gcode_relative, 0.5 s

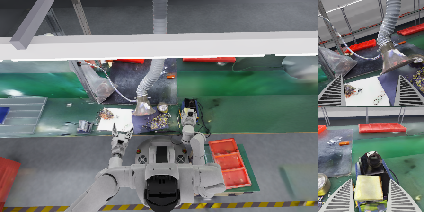R 517 -216 153, 79 -17 -58, -21 -98 1, 81. L 368 263 229, 94 1 -34, -10 -95 -30, 119. Camera -120 -1 1306, 52 1 -86, 0 -100 -2

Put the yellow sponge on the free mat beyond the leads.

T1 G91 G1 X0.6 Y-0.4 Z-0.2 A0.0 B0.1 C0.2 S81.6
